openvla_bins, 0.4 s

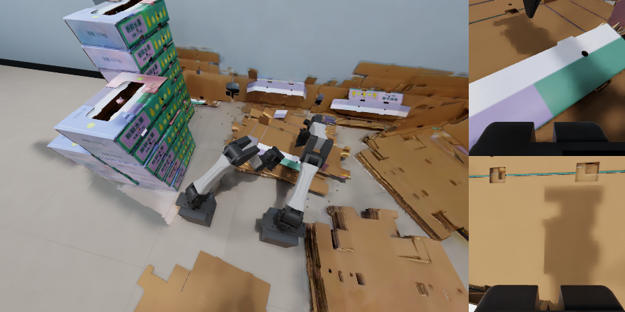R 424 -68 1032, -9 21 97, 90 44 -1, 0. L 276 68 1038, 72 -3 69, 49 72 -48, 0. Camera 959, 0 -56 -83

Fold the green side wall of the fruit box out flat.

127 139 141 127 128 128 0 128 128 128 128 127 128 0
